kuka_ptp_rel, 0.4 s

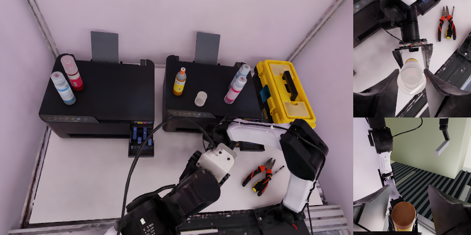R joints 35 119 71 -75 -70 61, 138 -4 146, -69 67 -29, -71 -70 8, 62. L joints -68 58 62 -33 -12 -12, 144 26 292, 52 -73 -45, -79 -61 9, 37. Camera 36 211 821, 46 -22 -86, -20 -97 15

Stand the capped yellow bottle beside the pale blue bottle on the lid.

R: PTP_REL {A1 0.52, A2 -0.43, A3 0.90, A4 -0.17, A5 1.32, A6 -1.12}
L: PTP_REL {A1 15.28, A2 5.48, A3 12.70, A4 -7.50, A5 0.25, A6 1.28}
L: GRIP(0.0)
